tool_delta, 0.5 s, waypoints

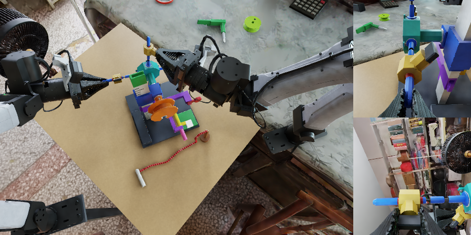R -49 457 351, -82 -8 57, -18 98 -11, 20. L -216 534 319, 90 28 33, 34 0 -94, 8. Camera 709, -2 93 37, 100 2 0

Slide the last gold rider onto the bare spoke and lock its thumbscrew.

R507517493495504494522 L500500500500500500497
